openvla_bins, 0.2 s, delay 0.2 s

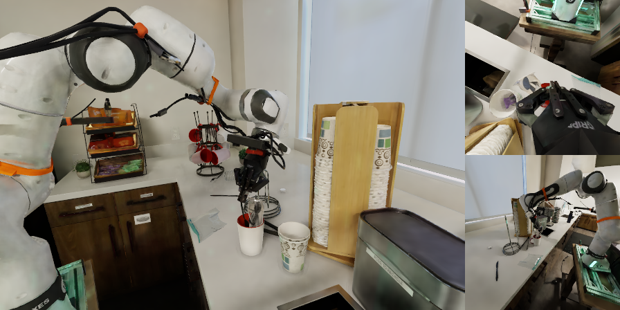R 31 133 702, -35 93 -9, -70 -19 69, 7. Camera 511, -5 -96 -26

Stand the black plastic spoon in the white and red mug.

128 135 130 128 128 128 1
